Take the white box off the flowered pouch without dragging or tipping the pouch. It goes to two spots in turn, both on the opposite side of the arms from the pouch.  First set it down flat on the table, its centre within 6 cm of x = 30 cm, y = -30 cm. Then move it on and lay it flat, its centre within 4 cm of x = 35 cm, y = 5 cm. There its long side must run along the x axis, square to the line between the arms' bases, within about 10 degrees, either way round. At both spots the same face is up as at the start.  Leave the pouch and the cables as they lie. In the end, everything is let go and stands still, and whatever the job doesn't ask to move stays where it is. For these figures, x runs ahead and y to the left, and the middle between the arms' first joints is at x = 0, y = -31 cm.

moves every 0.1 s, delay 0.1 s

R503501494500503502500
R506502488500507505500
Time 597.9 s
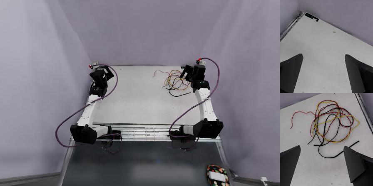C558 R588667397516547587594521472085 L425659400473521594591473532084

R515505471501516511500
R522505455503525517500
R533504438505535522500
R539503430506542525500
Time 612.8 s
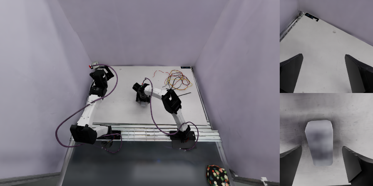C558 R501737374504597524599499487082 L425659400473522594591473532084

R499504499
R499503499
hold
R498499499
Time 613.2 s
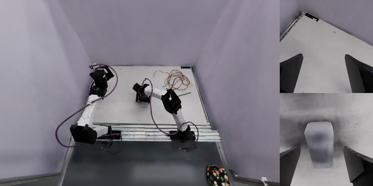C558 R501738374504597525599499488084 L425659400473522594591473532084

hold
hold
R500491500 L506505498497501500500
R500484501 L513510497495503500500
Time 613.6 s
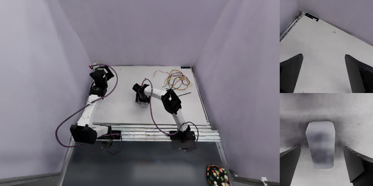C558 R501738374504597525599499489084 L425659400473522594591473532084

R500468501 L530524492487506500500
R499452501 L545536488480509500500
R508445500501503501500 L558548484473511500500
R519445497501505501500 L563553481469511501500
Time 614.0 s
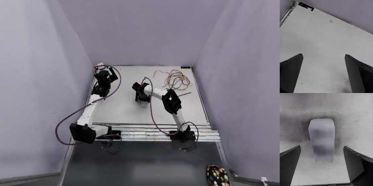C558 R500731375503597525599499489084 L439668398484536592594479525084

R546451491500509500500 L563555477467509501500
R565455490499513500500 L562557474467509502500
R584464489499517499500 L560557472467508503500
R591469490498519499500 L560557471467507503500
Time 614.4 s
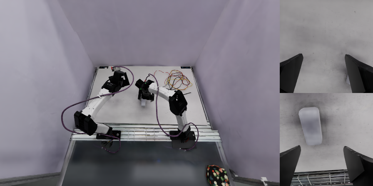C558 R514719371505597525598499482084 L461686392495564577598489515084

R589476488499519500500 L562555470467508503500
R586479486499518500500 L565554470467508502500
R579482486500516500500 L564555468468508502500
R572484486500514500500 L564554468468508502500
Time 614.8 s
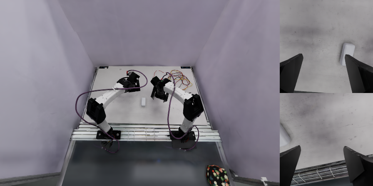C558 R541713368511597523592499462084 L483704385500585553600497506084

R553488488500509500500 L557553469471507502500
R538492489499506500500 L552551472474506502500
R520495492 L534540478482503501500
R510498494 L521529485488501501500
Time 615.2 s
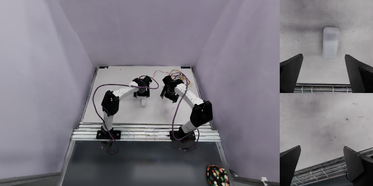C558 R555710366513596524589500454084 L500722377501595530600500497084

R506498495 L508512491493499500500
R504498495 L504502496497498500500
R504498495 L502498498
R504498496 L500497499
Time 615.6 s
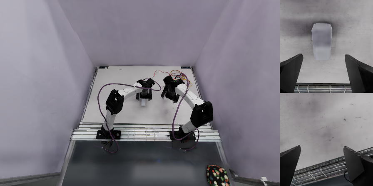C558 R555710365513596524589499454084 L502725375501597525600500497084

R503498496 L500498498
R501498497 L500498498
R499499497 L499499498
R499499499 L498501498
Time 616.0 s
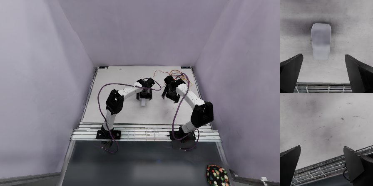C558 R556710365513597523588499453084 L503724376501597525600499498084

R499500500 L498501498
hold
hold
hold
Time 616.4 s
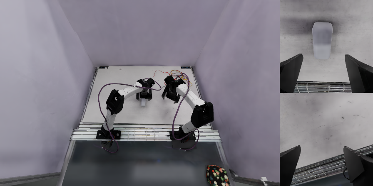C558 R556710364513597522588499453084 L502725375500597524600501499084

hold
L500502500500502500500
L498504501500503500500
L498515501500504499500
L497527501500505499500
L496534500500505500500
L497535500500505500500
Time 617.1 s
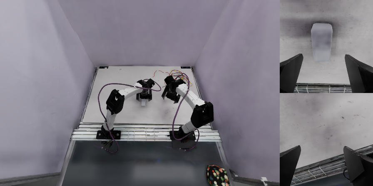C558 R556710364512597522589499453084 L501730374500597523600501497084

L500528503501504499500
L500524503501503499500
L499519503501503499485
L498515501501503499485
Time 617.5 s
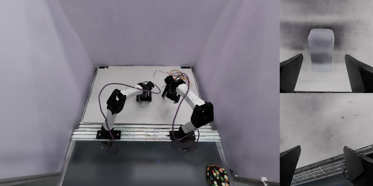C558 R556710364512597522589499453084 L502736375501597524600500496081

L497511501500503500460
L497509500500502500460
L497507500500502500460
L497507500500502500475
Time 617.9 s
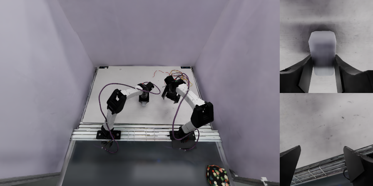C558 R556710364512597522589499453084 L502737375501597524600500495040

L497507500500502501475
L497507499500502501475
L497507499
L497507499
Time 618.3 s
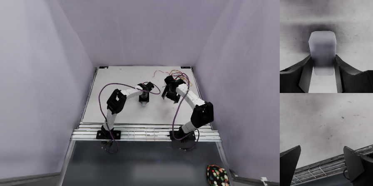C558 R556710364512597522589499453084 L502737375502597524600500494040

L497506499
L497505499
L496500500
L496495500
L491483500
L486472501
L483469501
L482466503
L487467505
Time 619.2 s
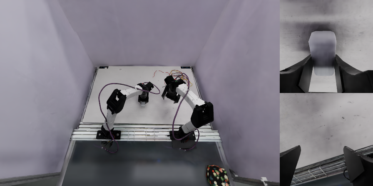C558 R556710364512597522589499453084 L499736374498598521600503493040

L493470506503500497490
L497473506503500496490
L499476505503500496490
L499477506503500496490
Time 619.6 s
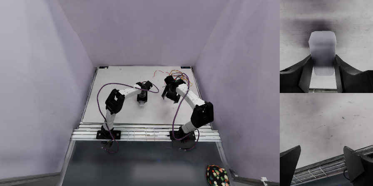C558 R556710364512597522589499453084 L497734374499598521600503493040

L499477506504500497490
L499478506504500497490
L500484505503500498490
L500493503
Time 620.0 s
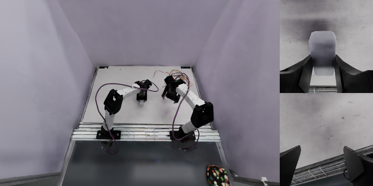C558 R556710364512597522589499453084 L497728375502597524600500493040

L499502500
L499506499
L499506499
L499506500
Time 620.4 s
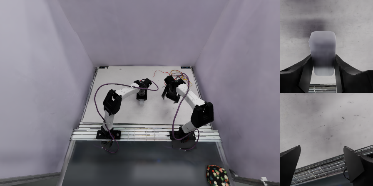C558 R556710364512597522589499453084 L497727375502597525600499493040

L500506500
L500506500
L500506500
L500505500
L500505500
L500504500
L500502500
hold
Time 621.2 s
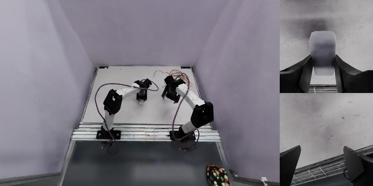C558 R556710364512597522589499453084 L497728375501597524600500493040

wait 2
L492499502
L484498503
L462496507499499500490
L441494509
L423487512499499499490
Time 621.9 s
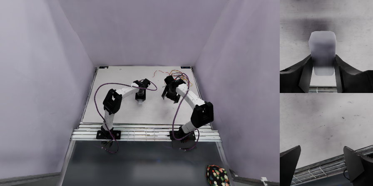C558 R556710364512597522589499453084 L489731377498598521600503495040

L416480513
L416479513502502496490
L417484510501504497490
L418488508501505497490
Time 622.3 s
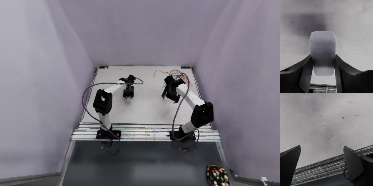C558 R556710364512597522589499453084 L460726383497598521600503501040

L418491507501506497490
L418494506502506497490
L418494507503507497490
L430502506504507497490
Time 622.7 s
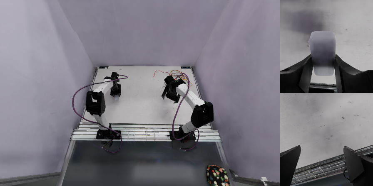C558 R556710364512597522589499453084 L431725387496598520600503505040

L442510506505508497490
L469522505504508496490
L489533503503508496490
L503534503502507496490
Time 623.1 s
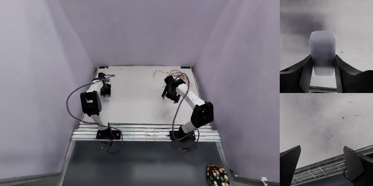C558 R556710364512597522589499453084 L414728388496597523600503503040

L507531503502506496490
L508519505503504496490
L507512506503503497490
L507507504502503497540
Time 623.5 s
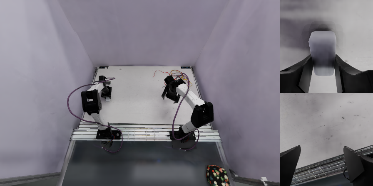C558 R556710364512597522589499453084 L414735388498597523600502500040

L507507501501503497540
L508506499500503497540
L508506498500502496508
L508506497500502496500
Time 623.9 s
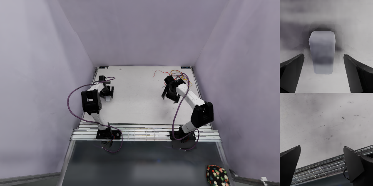C558 R556710364512597522589499453084 L414735389498597525600502500082

L508506497500502496500
L507506497499502497500
L506503498
L503501500
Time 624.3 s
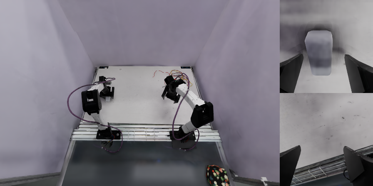C558 R556710364512597522589499453084 L415737389500597525600500499083

hold
L500496499
L500490499
L500474498
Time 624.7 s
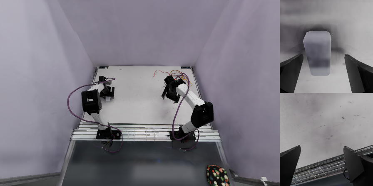C558 R556710364512597522589499453084 L416737389501597525600499498083

L500458498
L499443496
L499433493
L500441487
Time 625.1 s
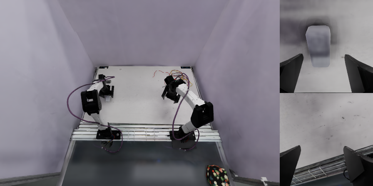C558 R556710364512597522589499453084 L416727389501597523600499498083

L501454485
L501471487
L500482491
L500485496
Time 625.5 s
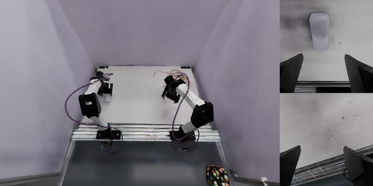C558 R556710364512597522589499453084 L416720385502597522600499498083

L499485499
L499484501
L499484502503500501500
L499486502503500501500
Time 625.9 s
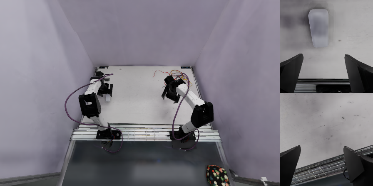C558 R556710364512597522589499453084 L416719385502598522600499498083

L499489501
L499494499
hold
hold
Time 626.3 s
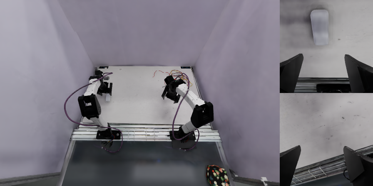C558 R556710364512597522589499453084 L416715385501597524600499498083

L499502501
L499502501
L499502501
hold
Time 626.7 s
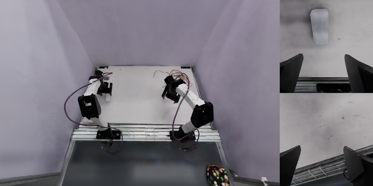C558 R556710364512597522589499453084 L416715385501597524600499498083

hold
hold
hold
hold
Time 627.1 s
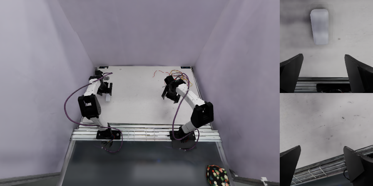C558 R556710364512597522589499453084 L416715385501597524600499498083

hold
hold
hold
hold
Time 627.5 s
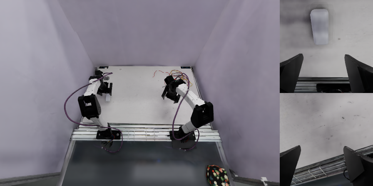C558 R556710364512597522589499453084 L416715385501597524600499498083

done
